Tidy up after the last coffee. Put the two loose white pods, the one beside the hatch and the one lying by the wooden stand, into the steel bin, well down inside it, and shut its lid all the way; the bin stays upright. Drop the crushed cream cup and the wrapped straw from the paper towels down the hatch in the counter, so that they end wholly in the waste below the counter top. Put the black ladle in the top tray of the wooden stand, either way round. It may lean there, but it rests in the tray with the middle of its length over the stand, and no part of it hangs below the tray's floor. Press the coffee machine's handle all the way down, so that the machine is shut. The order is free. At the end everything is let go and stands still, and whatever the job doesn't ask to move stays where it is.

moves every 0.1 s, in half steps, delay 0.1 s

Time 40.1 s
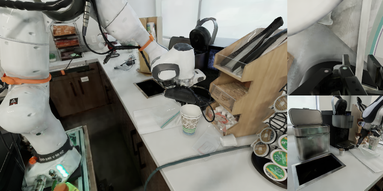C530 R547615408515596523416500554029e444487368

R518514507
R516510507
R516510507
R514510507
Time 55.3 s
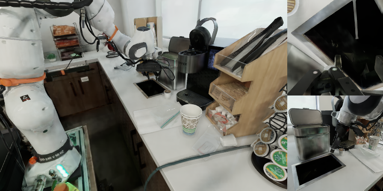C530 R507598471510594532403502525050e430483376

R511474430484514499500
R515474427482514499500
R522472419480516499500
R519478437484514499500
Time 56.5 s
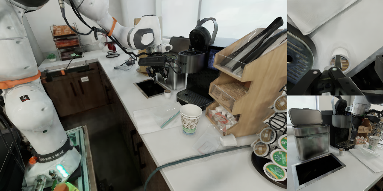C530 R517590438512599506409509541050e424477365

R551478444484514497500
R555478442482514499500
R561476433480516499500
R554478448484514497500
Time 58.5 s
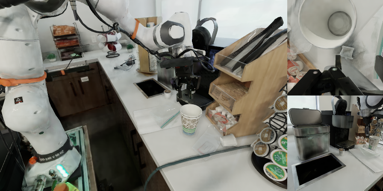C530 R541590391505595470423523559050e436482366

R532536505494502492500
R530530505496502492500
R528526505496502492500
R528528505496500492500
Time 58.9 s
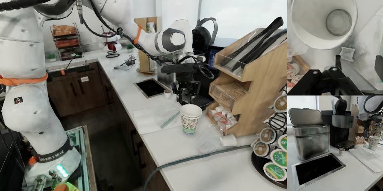C530 R542596391505595469423523559050e439484368

R526530505496500492500
R526530505496500492500
R524530505496502494500
R524528505496502494500
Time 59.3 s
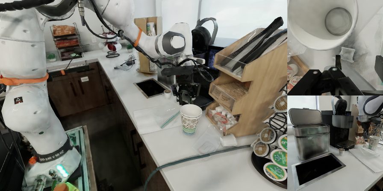C530 R542599391506595469423524559050e440484368

R524522505498502492500
R526518505498500492500
R524512505498500492500
R524510505498500494500
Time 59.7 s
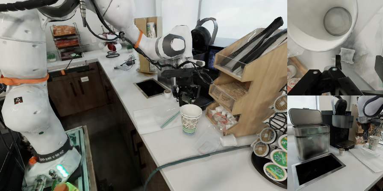C530 R543600390506595469423524559050e440485369

R524510505496500494500
R524510507496500494500
R520510507498500494500
R516506507
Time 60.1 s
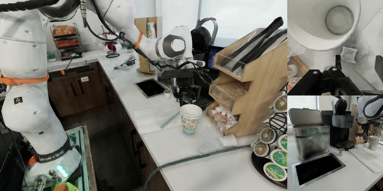C530 R544601390507595469423525559050e441485369

R512502507
R508498504
R506496502
hold
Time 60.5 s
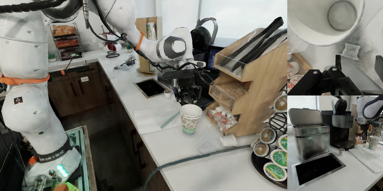C530 R546602391509594468424527559050e442486370

hold
hold
R496500500
R496500500
R496500500
R496500500
R496500500
R496500500
R496500500
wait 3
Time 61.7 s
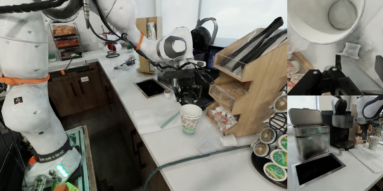C530 R546602391509594468424527559050e442486370

hold
R502516494500498500506
R507532488500496500506
R509550482500494500507
R513560481500494500500
R515560479502492498500
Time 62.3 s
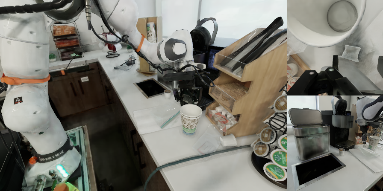C530 R546605390508594467423527558058e443487370

R515546485502492498500
R513536487502494498500
R511528488502494498500
R508524490504494498500
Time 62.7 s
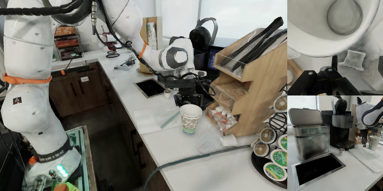C530 R547612388508594467423527558058e446490372

R508520490504494498500
R508520490504494498500
R506522490504494498500
R506522490504494498500
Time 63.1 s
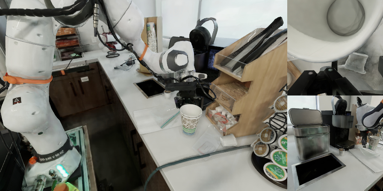C530 R547615387508594467423527558058e448491372

R506524490502494498500
R506518490502494498494
R506512492502496498494
R506506494
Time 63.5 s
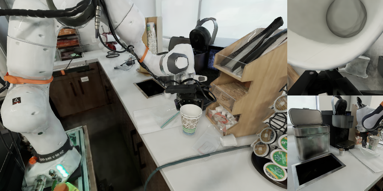C530 R547618387508594467422527557055e448492372

R506504494504496498500
R506502496504496498500
R506502496504496498500
R504502496
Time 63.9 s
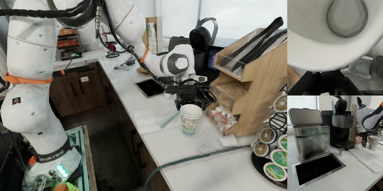C530 R548618386509594467422527557052e449492372

R500502496
hold
hold
R496498502500500500490
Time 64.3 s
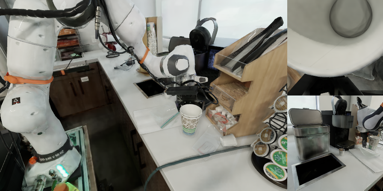C530 R548618386509594468422527556052e449492372

R498498502500500500490
R498496502500500500492
R498496502
R498496502
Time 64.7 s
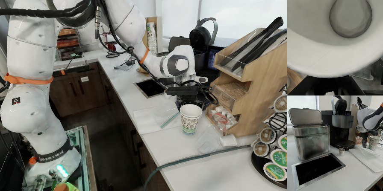C530 R548618386510594468422527556042e449492372

R498496502
R498496502
R498496502
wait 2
R496500498500500500460
R496500498500500500460
R498500498500500500462
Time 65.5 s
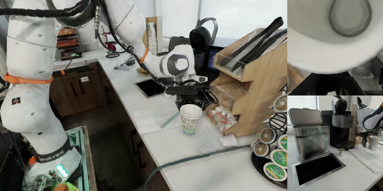C530 R548618386510594468422527556034e449492372

R500500498500500500471
R500500498500500500471
R500500498500500500471
hold
R502500500
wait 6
R502480508
R499460516
R499418522
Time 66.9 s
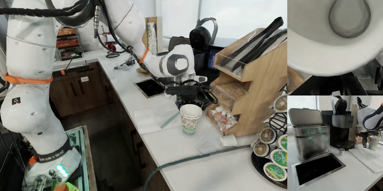C530 R548617386510594469422527556029e448491371

R495382526
R493356522
R493344520502502502490
R478380539506504502490
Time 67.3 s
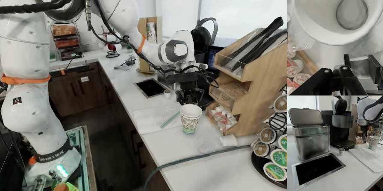C530 R549601389511594468422528555029e443487369

R465420558508506502490
R455454576510506502490
R465480560506506502490
R463496562506508500490
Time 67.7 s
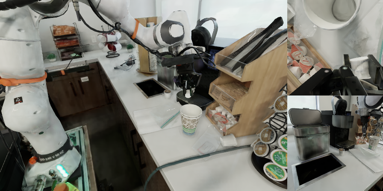C530 R545587397512596473422526557029e436482366

R459504566508510500490
R450506578510510500490
R459504562510510500490
R457504564510510498490
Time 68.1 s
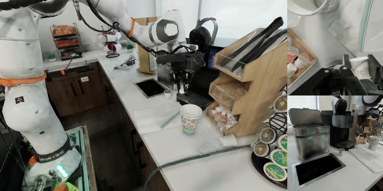C530 R540587407512596476422524558029e434482368

R457504568512510497490
R452506580512510497490
R459506564510508496490
R459506566510508496490
